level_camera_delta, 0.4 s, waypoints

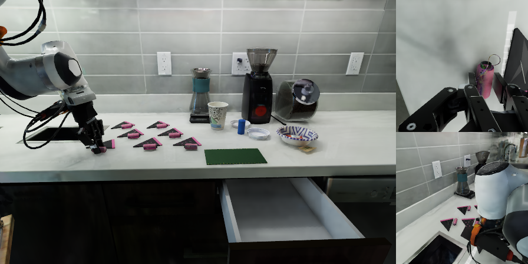R -349 335 670, 20 98 -1, 2 1 100, 28. Camera 351, 0 38 93, 100 0 0

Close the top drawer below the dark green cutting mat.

R505478502500501500501
